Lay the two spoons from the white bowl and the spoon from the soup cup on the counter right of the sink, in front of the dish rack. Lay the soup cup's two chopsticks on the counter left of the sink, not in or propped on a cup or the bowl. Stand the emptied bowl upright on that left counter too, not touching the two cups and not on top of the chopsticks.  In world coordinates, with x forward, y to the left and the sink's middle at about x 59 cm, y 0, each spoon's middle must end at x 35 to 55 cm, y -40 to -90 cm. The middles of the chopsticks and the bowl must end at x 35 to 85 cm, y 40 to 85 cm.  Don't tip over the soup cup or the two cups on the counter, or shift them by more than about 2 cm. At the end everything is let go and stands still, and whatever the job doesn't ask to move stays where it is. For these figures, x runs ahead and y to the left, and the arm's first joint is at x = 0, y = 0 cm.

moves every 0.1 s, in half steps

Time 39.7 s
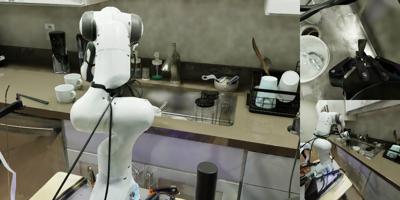C524 R463674584537588470437500422013e463544509

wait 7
R503482495
R507462493
R514430485
R522398481
R533376471500502500490
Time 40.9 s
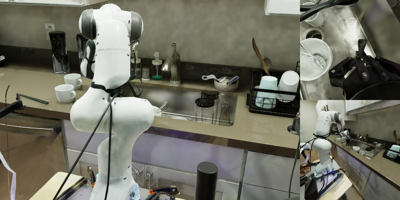C524 R464667585538588471437501423013e464542507

R540366461501502503490
R548384448506510506490
R555406441508518510490
R564428432511522509490
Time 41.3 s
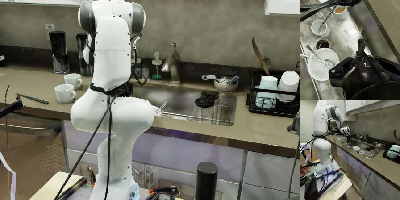C524 R472651582536589472433504426013e466534497

R570440426511524509490
R549460439509518508490
R542466439512518510490
R539468440517520511490
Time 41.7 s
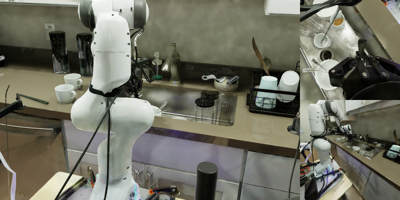C524 R481644575532590471425505434013e468529487

R545468434520524510490
R550466430521528511490
R553466427522530510490
R552466424524530511490
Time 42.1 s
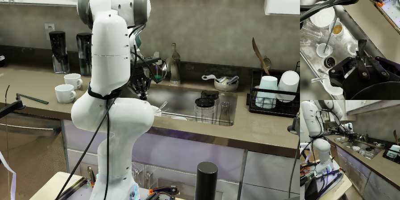C524 R489640568527592473418507443013e470525478

R553470422524530511490
R556474422525532509490
R558478426525530509490
R559484431523528508490
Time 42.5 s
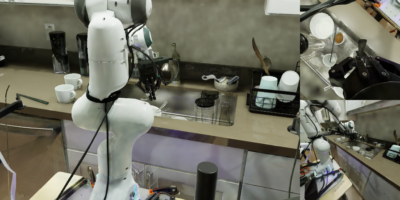C524 R500636559521595477411509456013e471522466

R559488436521526509490
R560494441521524509490
R561498447521522509490
R565500452519520508490
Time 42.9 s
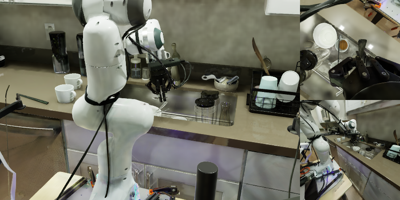C524 R512634550517597481405511469013e471520456

R567502453519518508490
R569504457519516508490
R573504457519516508490
R573506457519514508490
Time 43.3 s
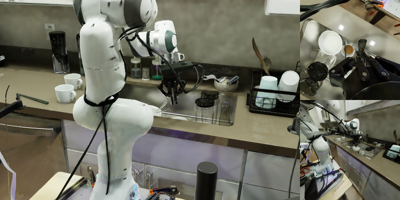C524 R525634543514598485403511480013e472520452

R575506458519514508490
R574504460519514508490
R573504462519516508490
R572504463519516508490
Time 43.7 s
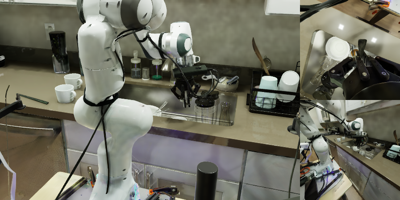C524 R538634537511599489401510489013e473520451

R572504463519516508490
R572506466520516506490
R576506468518516505490
R577508469518516505490
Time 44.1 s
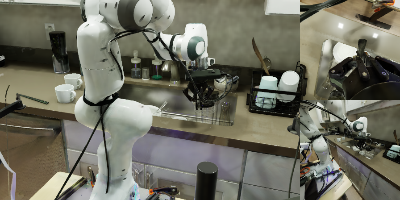C524 R550634531509599494400509499013e475521450

R582510470517516506490
R585510472516516505490
R590508473517516504490
R593508475515516503490
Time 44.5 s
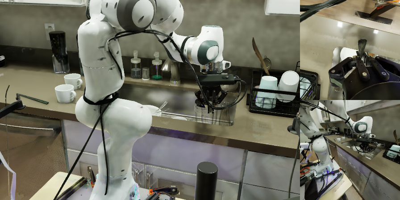C524 R561635525506600500401506508013e477521451

R593508475515516503490
R596508474515516503490
R596508474515516503490
R598508474515516503490
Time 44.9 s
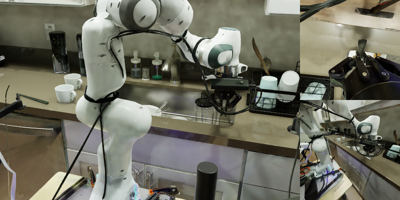C524 R574636519504600505402503518013e481521454

R598508474513516502490
R600508472514516500490
R596512474514516500490
R593516475513516499490
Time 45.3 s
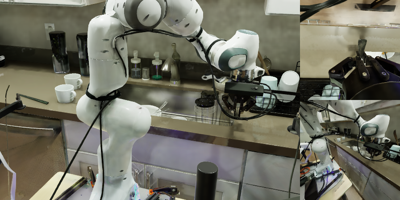C524 R586636514503599510404500527013e486523460

R586526478508510498490
R576530483507506497490
R565532488
R550524492
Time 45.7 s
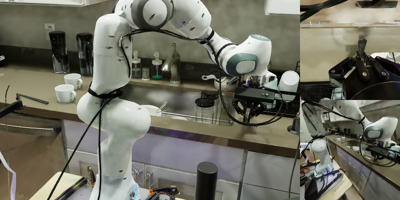C524 R594640511502599512405499530013e491525466

R542522494
R537520495
R534518496
R532516495
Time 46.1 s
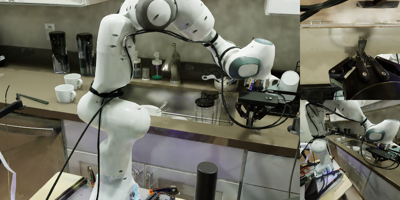C524 R597643511502599511405499530013e494526469

R529514495
R527514496
R523516498
R520518499
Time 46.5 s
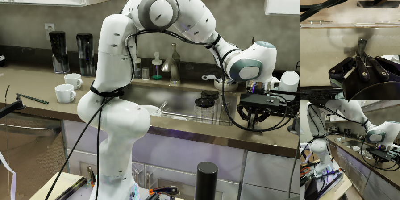C524 R599646510502599511405499530013e495527471

R517512499
R517508499
R516502498505500496490
R514500500505500496490
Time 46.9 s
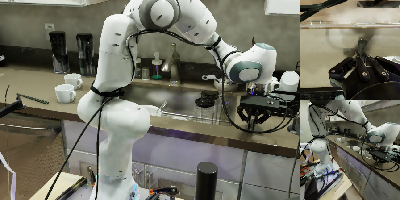C524 R599647510502599511405499530013e496528472

R514498500505500496490
R514498500505500496490
R513498499
R510500499
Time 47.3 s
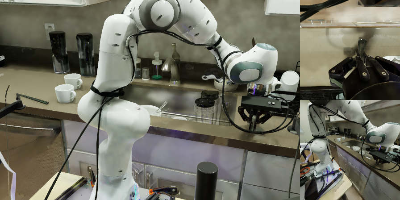C524 R600647510503599513405500530013e496528472

R504500501
hold
hold
hold
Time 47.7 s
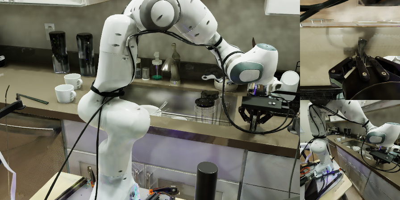C524 R601647510504599513404500530013e496528472

hold
hold
hold
R500500500500502500517
R500500500500502500517
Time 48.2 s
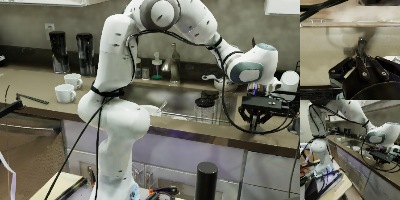C524 R601647510504599513404500530017e496528472

R500498500500500500517
R498498499500500500509
R493464503
R487432508
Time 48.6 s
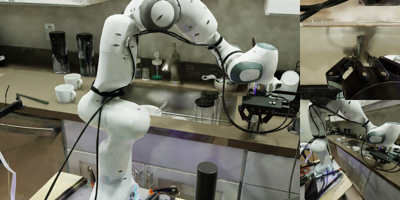C524 R601646511504599513404500530030e496528472

R470430521501504498500
R446440532504508498500
R422464547506510499500
R406488553506512499500
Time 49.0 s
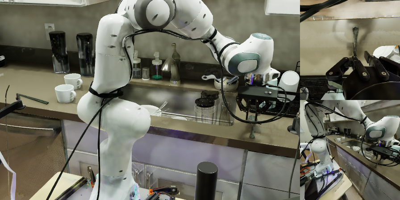C524 R599638517508598515406502533030e492525467

R402500555507512497500
R402506555506514494500
R403506554507514493500
R403504554508512491500
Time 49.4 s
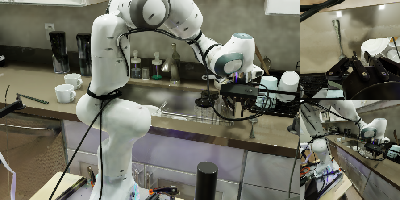C524 R588639527512598518408504539030e487523464

R403502554510512492500
R404502552509512494500
R404502552509512494500
R405504550509512494500
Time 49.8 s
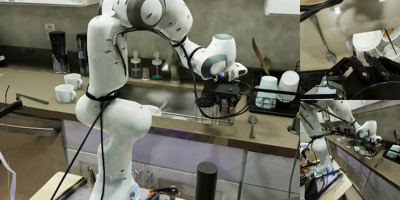C524 R577640537517596521411505545030e483522461

R407504551510512492500
R407504551510514492500
R408504550507514493500
R409504551507512493500
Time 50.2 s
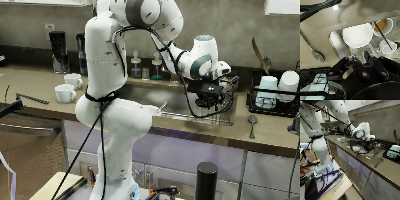C524 R565640547522595524415507551030e480522460

R411504552509512494500
R412506550510512492500
R414506547510514492505
R417506546507514493505
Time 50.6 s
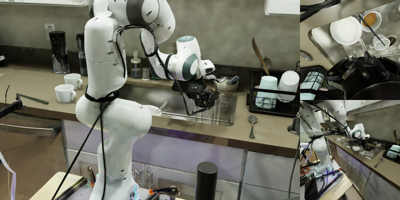C524 R553641557527592527418508557033e478521461

R421506544507514493500
R424506546507514493500
R427508546508514491500
R428512548508514491500
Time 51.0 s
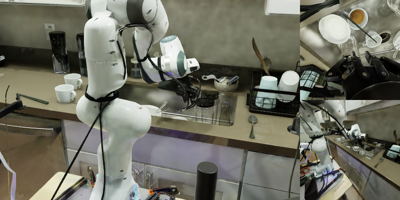C524 R542641566533590528422509562035e476521463

R429514549507514493500
R433514554507514493500
R440514559507514493500
R445516562505514492500
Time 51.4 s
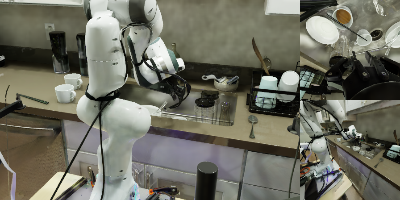C524 R529643575537588531426507567035e475522466

R452518562504514491500
R456520564505516489500
R458522568505516489500
R459526574502514489500
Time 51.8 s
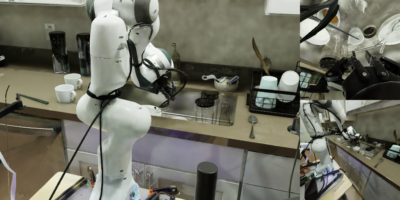C524 R521645584541585532431506572035e477524473

R464528577502514489500
R468530582502512489500
R471534584503512488500
R475536586503512488500
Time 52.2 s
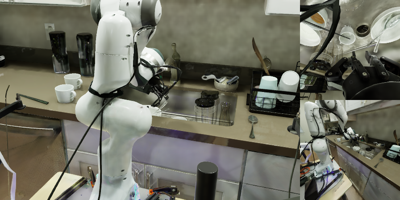C524 R514649595545584532435506576035e479527482

R476538587503512488500
R477538590503512488500
R479538591504512486500
R480538592506512487500
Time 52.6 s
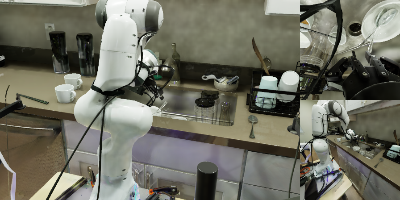C524 R509654607548582531439506579035e480533493

R483536589506512487500
R486534584505510484500
R490532577505510484500
R493528569505510484500
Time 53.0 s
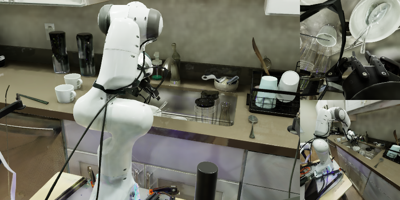C524 R505659618552580531444505582035e480540503

R499520552504508486500
R510518543503506488500
R519518534502504489500
R522516529502502489500
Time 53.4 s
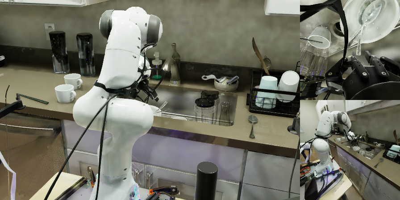C524 R504663624553579530446504584035e480545509

R522516524500502488500
R519512522500500488500
R516510520500500488500
R514508519500500488500
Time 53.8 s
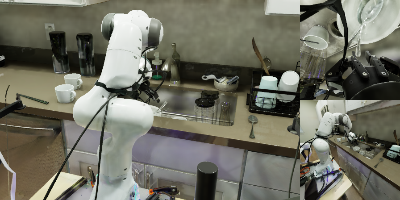C524 R506666627553579530446505584035e481548511

R514508519500500488500
R515506517500500488500
R513502513500500488500
R512498508500500488500
